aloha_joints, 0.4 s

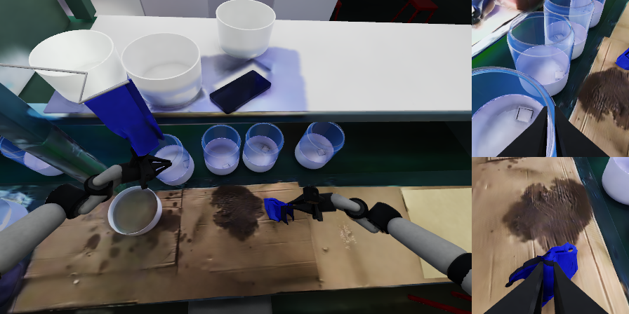R joints -45 85 -71 -106 37 -22 -48, 341 -203 141, 9 80 -59, 99 -11 1, 9. L joints -50 79 -63 -105 59 -8 -37, 465 201 227, 45 -78 -45, -87 -50 0, 6. Camera 183 22 778, 48 -6 -87, -4 -100 5
[-0.872, 1.377, -1.106, -1.834, 1.024, -0.135, -0.654, 0.07, -0.784, 1.481, -1.246, -1.846, 0.646, -0.383, -0.844, 0.10]

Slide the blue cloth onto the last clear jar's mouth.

[-0.907, 1.166, -1.027, -1.682, 1.008, 0.099, -0.562, 0.00, -0.651, 1.444, -1.168, -1.605, 0.677, -0.572, -0.938, 0.00]
